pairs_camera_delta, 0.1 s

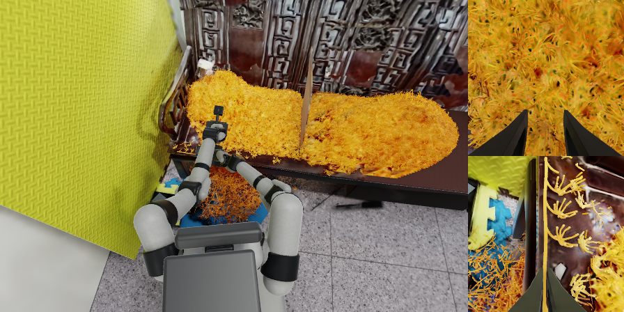R -145 -3 1389, -64 1 76, 16 -98 14, 4. L -72 -148 1375, 11 -26 96, 99 15 -7, 32. Camera 1227, -2 -48 -88

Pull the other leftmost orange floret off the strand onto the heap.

R: grip=-4 | L: position x=-16 y=-5 z=-16 rotation rx=-1.2 ry=-0.4 rz=-0.2 grip=+1
